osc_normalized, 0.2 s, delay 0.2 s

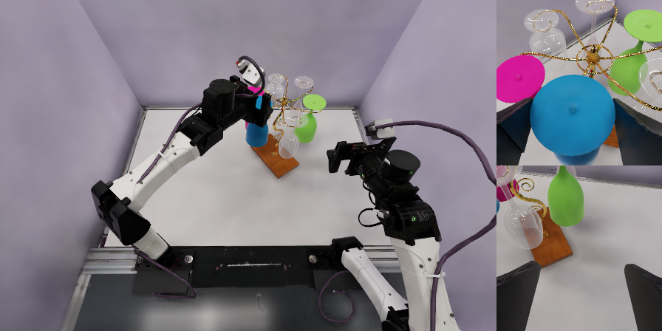R 245 -273 342, 96 13 -25, 13 -99 0, 85. L 397 -31 378, 75 -64 -17, -65 -76 0, 75. Camera -110 10 853, 51 0 -86, 0 -100 0

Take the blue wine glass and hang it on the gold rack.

[0.000, 0.000, 0.000, 0.000, 0.000, 0.000, -1.00, -0.020, -0.070, -0.015, -0.004, -0.001, -0.037, -0.43]
